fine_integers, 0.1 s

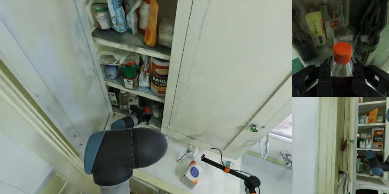R 670 -233 487, 41 -76 -50, -88 -47 0, 35. Camera 119 20 1332, 61 -27 -75, -41 -91 0
66989,-23339,48686,20148,-12078,11613,3460

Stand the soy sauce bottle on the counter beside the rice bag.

66899,-23196,48864,20148,-12079,11614,45
